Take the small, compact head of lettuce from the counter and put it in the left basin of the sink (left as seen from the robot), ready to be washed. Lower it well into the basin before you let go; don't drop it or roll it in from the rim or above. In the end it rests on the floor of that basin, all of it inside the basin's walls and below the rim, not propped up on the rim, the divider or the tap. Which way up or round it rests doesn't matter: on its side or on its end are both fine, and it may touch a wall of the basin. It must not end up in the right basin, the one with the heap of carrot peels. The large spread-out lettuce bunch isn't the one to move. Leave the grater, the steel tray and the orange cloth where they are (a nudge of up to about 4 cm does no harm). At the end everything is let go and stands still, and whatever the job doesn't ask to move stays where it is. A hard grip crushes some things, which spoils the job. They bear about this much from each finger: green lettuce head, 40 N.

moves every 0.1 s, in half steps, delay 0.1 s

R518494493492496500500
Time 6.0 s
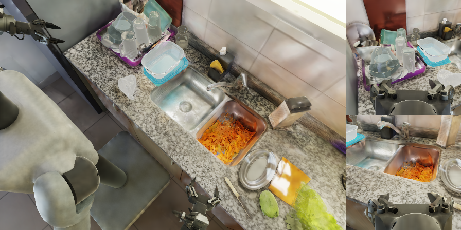C565 R532715279531560573592501460090e421691214 L371673438575556536541504409089e275643336

R535490487483490500500
R554482480475484497500e593434415
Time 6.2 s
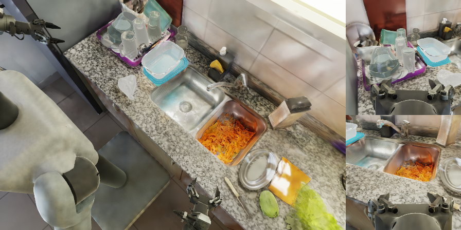C565 R535714278529564571593500462090e426689210 L371673438575556536541504409089e275643336

R564478476470482496500e607412406
R548486477475486497500
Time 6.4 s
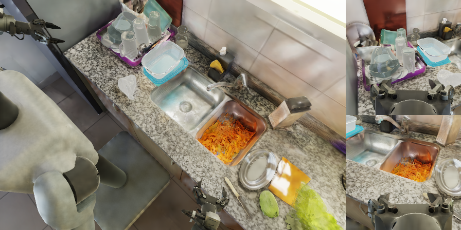C565 R541712275526570566594495468090e435683203 L371673438575556536541504409089e275643336

R551484480476486499500
R558482476473486499500e597408447
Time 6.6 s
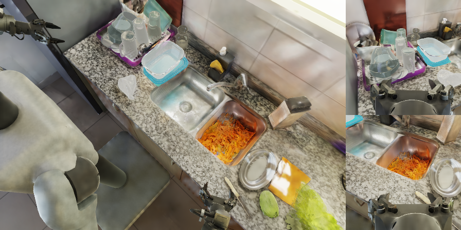C565 R546711274523575562596493472090e445675197 L371673438575556536541504409089e275643336

R555480481477488497500e585404452
R551486477476486499500
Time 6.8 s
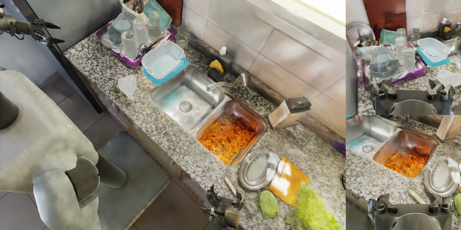C565 R552708272522579557597490477090e453667193 L371673438575556536541504409089e275643336

R559486474473484499500
R557482480476486499500e581410487
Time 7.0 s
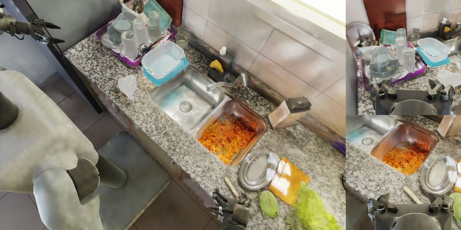C565 R557708269519584550598488483090e461659191 L371673438575556536541504409089e275643336

R558484481475486497500e581404493
R562490472470484499500
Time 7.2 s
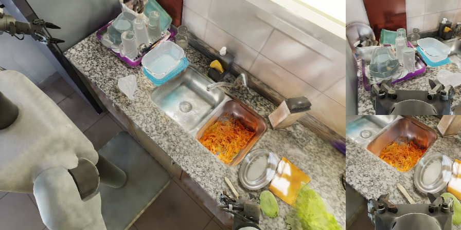C565 R562706267518588545598486488090e469651191 L371673438575556536541504409089e275643336

R554490480476488499500
R558492481477488497500
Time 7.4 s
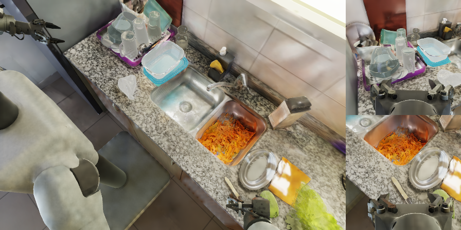C565 R568705265516591537599485494090e476644192 L371673438575556536541504409089e275643336

R562498477473484499500e574428528
R552498481479488499500e559436525
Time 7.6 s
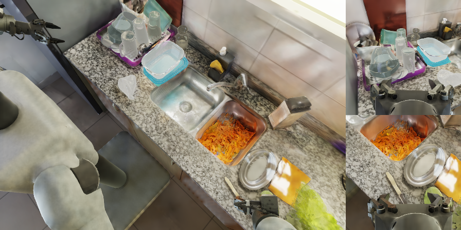C565 R574705262515594530599484501090e482639194 L371673438575556536541504409089e275643336

R551504483476488499500
R551512480476486499500
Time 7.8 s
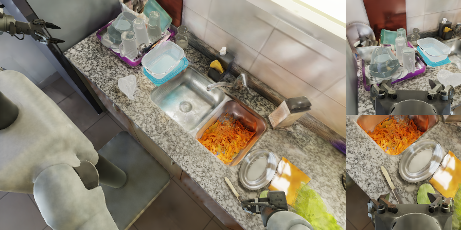C565 R579705260515596524598484506090e488633197 L371673438575556536541504409089e275643336

R549510484479486499500
R527506490486494500500
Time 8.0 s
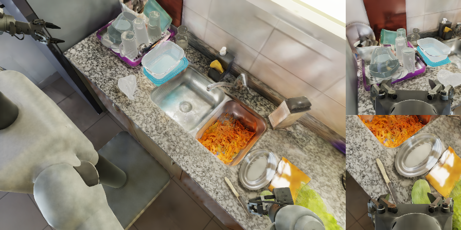C565 R584706258514597517598483512090e493630200 L371673438575556536541504409089e275643336

R521508493489496500500
R523512491489494500500
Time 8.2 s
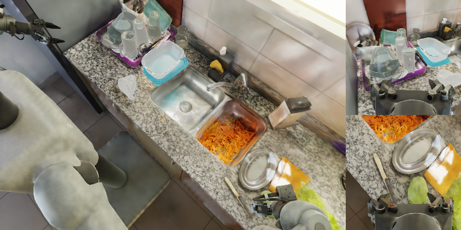C565 R586707258514598514598484514090e496628202 L371673438575556536541504409089e275643336

R523512491489494500500
R518510493490496499500
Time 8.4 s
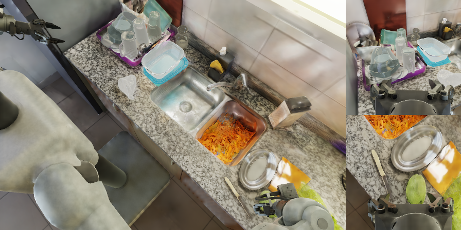C565 R588708257514598510597485517090e498627204 L371673438575556536541504409089e275643336

R517508494492496500500
R511508494494496500500
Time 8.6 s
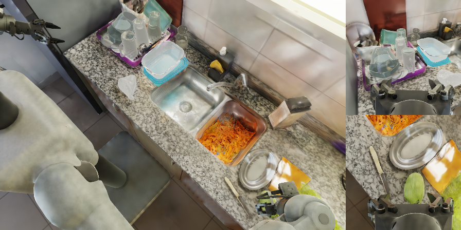C565 R590709256514599508597485519090e499626206 L371673438575556536541504409089e275643336

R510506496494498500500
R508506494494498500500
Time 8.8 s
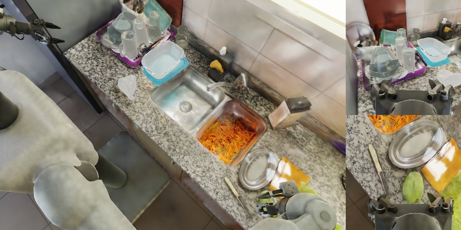C565 R591709255514599506597485519090e500625207 L371673438575556536541504409089e275643336

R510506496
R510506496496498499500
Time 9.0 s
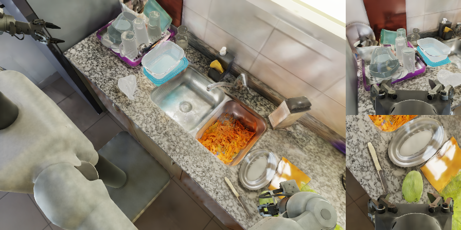C565 R592710255514599505597485521090e501625208 L371673438575556536541504409089e275643336

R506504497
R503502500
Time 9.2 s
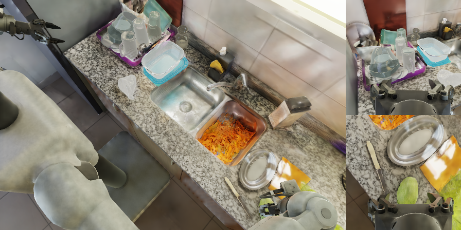C565 R592710255514599504597485521090e501625208 L371673438575556536541504409089e275643336

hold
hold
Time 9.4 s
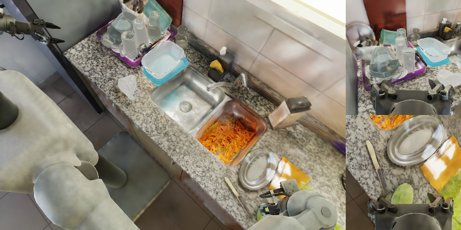C565 R592710255515599504597485521090e501625208 L371673438575556536541504409089e275643336

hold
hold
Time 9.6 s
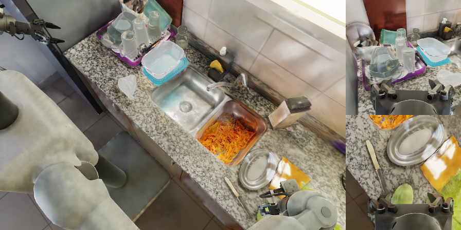C565 R592710255515599504597485521090e502625208 L371673438575556536541504409089e275643336

R501524479499512501500
R501546459499524501500
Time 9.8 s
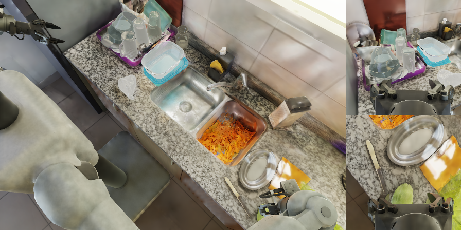C565 R593711254515599504597485518090e502625208 L371673438575556536541504409089e275643336

R497540463499518501500
R496540462499520501500
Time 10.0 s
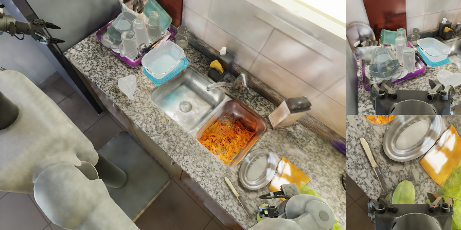C565 R593716250515599502598485511090e501625208 L371673438575556536541504409089e275643336

R497548458499526501500
R494540460497520503500
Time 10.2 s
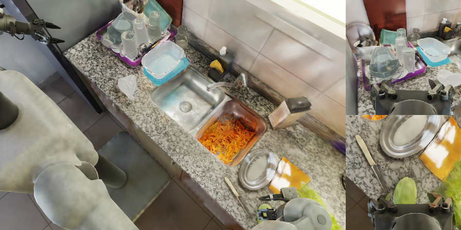C565 R593720246515599501599485502090e501625208 L371673438575556536541504409089e275643336

R499546482499508501500
R507558499
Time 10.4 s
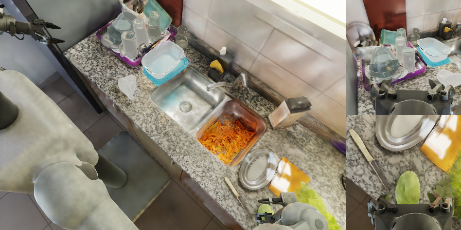C565 R594724245515599500599485498090e502625208 L371673438575556536541504409089e275643336

R503558494
R503548494
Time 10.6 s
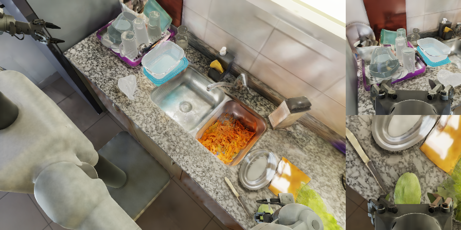C565 R594730244515599500599485498090e503624210 L371673438575556536541504409089e275643336

R501534499
R500524497
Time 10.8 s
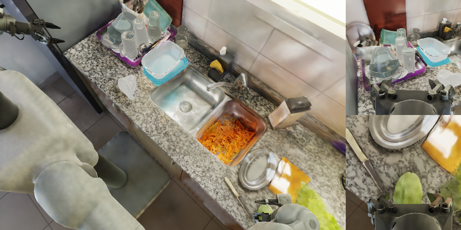C565 R595734244515599500599485498090e505624212 L371673438575556536541504409089e275643336

R500512500499500501494
R499504499500500500494
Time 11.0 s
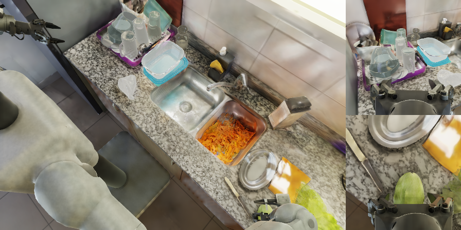C565 R595735244514599499599486498089e505624213 L371673438575556536541504409089e275643336

R499500501501500501487
R499500501501500501487
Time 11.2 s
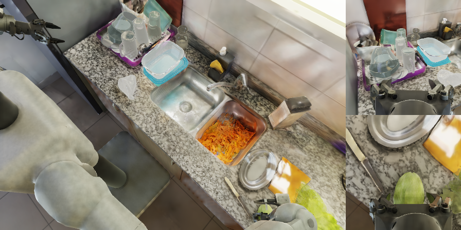C565 R595736244514599499599486499083e505624213 L371673438575556536541504409089e275643336

R500500500500500500487
R499500501500500500487
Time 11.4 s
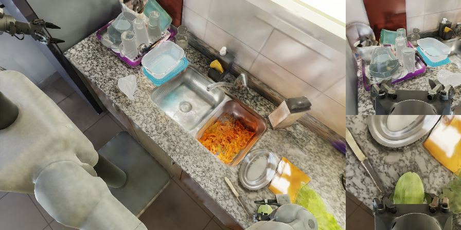C565 R595735244514599500599486499073e505624213 L371673438575556536541504409089e275643336

R499500501500500500487
R500500500500500500487
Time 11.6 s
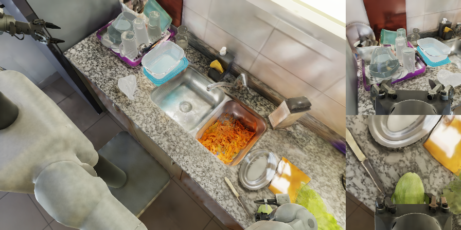C565 R595735244514599499599486499065e505624213 L371673438575556536541504409089e275643336

R499500499500500500487
R497502500501500501487
